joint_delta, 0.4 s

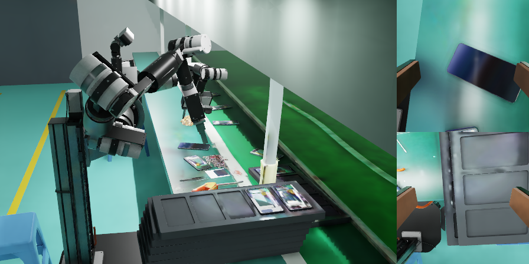R joints 73 37 -29 -113 127 94 53, 280 -478 392, 28 3 -96, 0 -100 -3, 74. L joints -6 72 -3 -97 77 -122 4, 346 362 180, -18 45 -87, 98 11 -14, 74. Camera 84 -1769 878, 13 93 -34, 99 -14 0

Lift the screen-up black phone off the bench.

L565500614676430531275500
